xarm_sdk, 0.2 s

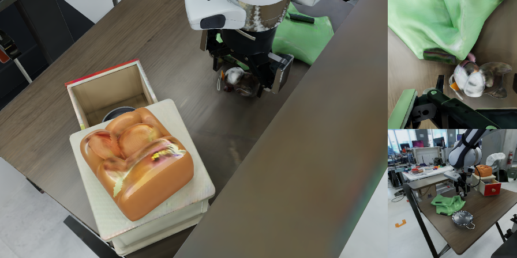R 736 104 20, 0 0 -100, 100 9 0, 85. Camera 923 -218 562, -30 33 -89, 74 68 0
arm.set_servo_cartesian([735.7, 104.4, 19.7, -179.8, 0.0, 95.0])
arm.set_gripper_position(821)

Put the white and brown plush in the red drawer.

arm.set_servo_cartesian([735.4, 104.6, 19.7, -179.8, -0.1, 95.0])
arm.set_gripper_position(428)
